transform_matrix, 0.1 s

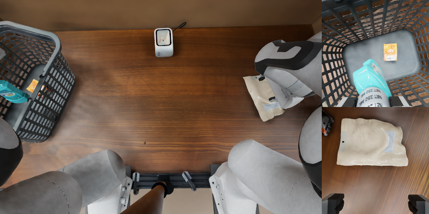R 329 -372 184, -4 14 -99, -96 -27 0, 78. L 318 582 316, -4 -3 -100, 85 -53 -2, 34. Camera 23 29 896, 32 1 -95, -2 -100 -1
right matrix: 0.266 -0.963 -0.042 0.329 -0.953 -0.269 0.139 -0.372 -0.145 0.003 -0.989 0.184; gripper: 0.078
left matrix: 0.529 0.848 -0.038 0.318 0.847 -0.530 -0.032 0.582 -0.048 -0.015 -0.999 0.316; gripper: 0.034

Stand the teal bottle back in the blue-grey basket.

right matrix: 0.265 -0.963 -0.043 0.330 -0.953 -0.268 0.139 -0.372 -0.146 0.004 -0.989 0.184
left matrix: 0.522 0.852 -0.033 0.314 0.852 -0.522 -0.021 0.589 -0.035 -0.018 -0.999 0.283; gripper: 0.023
